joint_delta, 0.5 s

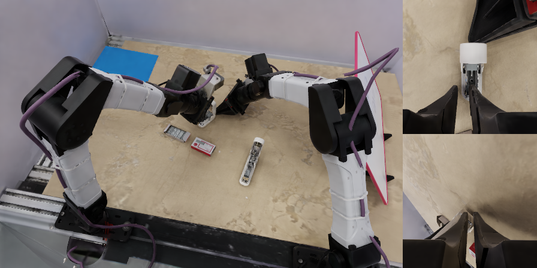R joints 29 135 98 -20 -26 56, 426 41 20, 21 62 -75, -27 -70 -66, 7. L joints -28 103 55 3 4 5, 378 94 35, 57 -39 -72, -56 -83 0, 14. Camera -123 1 711, 54 10 -84, 18 -98 0

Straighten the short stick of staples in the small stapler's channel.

R500500500500500500499 L500504496506499500501
